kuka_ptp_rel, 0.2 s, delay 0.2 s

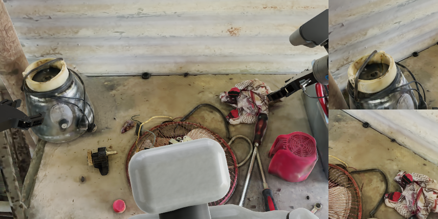R joints 27 69 -60 -106 -103 -108 177, 388 -306 214, 50 22 -84, 50 -86 7, 62. L joints -10 -88 52 114 104 88 -150, 417 286 209, 73 -38 -56, -56 -81 -17, 62. Camera -149 60 812, 65 -10 -75, -15 -99 0

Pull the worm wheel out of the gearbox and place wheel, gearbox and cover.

R: PTP_REL {A1 4.62, A2 -4.11, A3 -9.29, A4 3.00, A5 3.68, A6 0.27, A7 -0.75}
L: PTP_REL {A1 -6.14, A2 4.07, A3 5.30, A4 -3.72, A5 0.12, A6 3.71, A7 0.80}
